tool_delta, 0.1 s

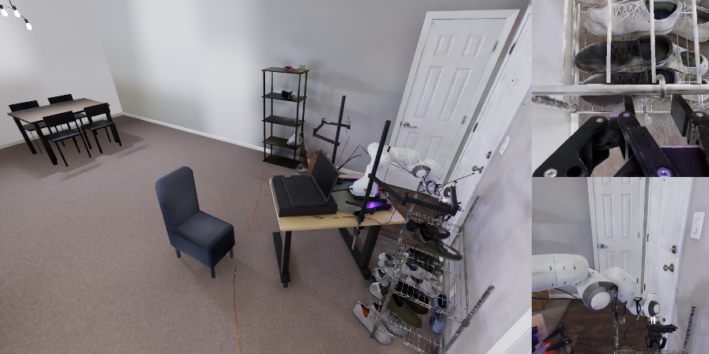R 1471 1433 1596, -28 87 -41, -85 -2 53, 39. Camera 1211, 0 52 85, 100 0 0

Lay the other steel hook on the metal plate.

R496494504502498500501
